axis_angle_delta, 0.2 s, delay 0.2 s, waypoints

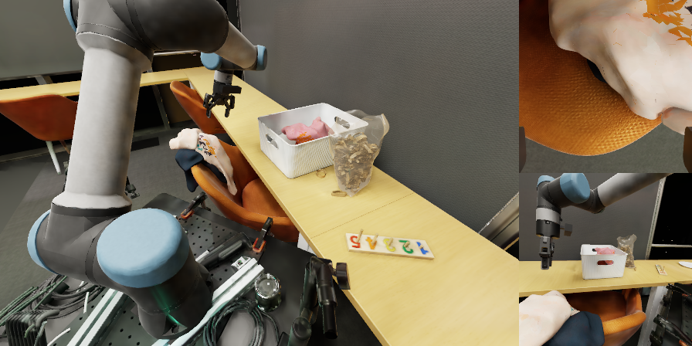R 632 370 155, -19 21 -96, -90 36 25, 85. Camera -77 -257 536, 68 40 -61, 49 -87 -3

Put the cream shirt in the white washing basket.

position: -6.0 10.7 -0.3; rotation: 0.21 0.92 -0.32 21.4; gripper: 8.5
